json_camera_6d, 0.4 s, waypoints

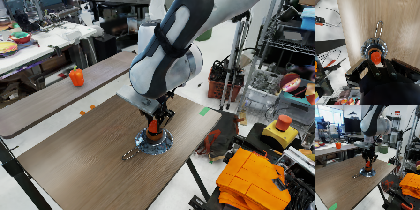R -8 71 738, 0 79 62, -77 -39 50, 38. Camera 586, 0 -78 -62
{"arm": {"position": [-0.008, 0.071, 0.738], "rotation": [-0.633, 0.480, -0.608, -0.774, -0.392, 0.497], "gripper": 0.038}}

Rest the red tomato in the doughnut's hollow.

{"arm": {"position": [-0.009, 0.069, 0.737], "rotation": [-0.639, 0.477, -0.603, -0.769, -0.397, 0.501], "gripper": 0.072}}
